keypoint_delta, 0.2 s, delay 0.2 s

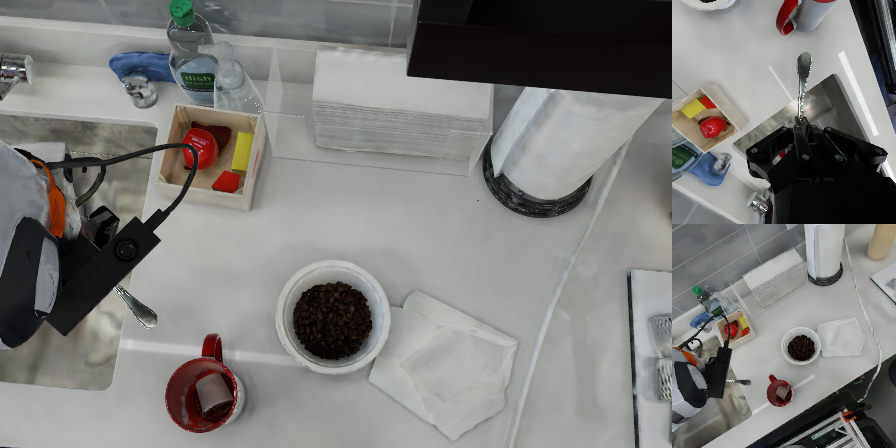R -305 820 187, 0 100 -1, -66 -1 -75, 8. Camera 948, 0 96 29, 100 0 0

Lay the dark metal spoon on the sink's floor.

R426514486494499499508500507
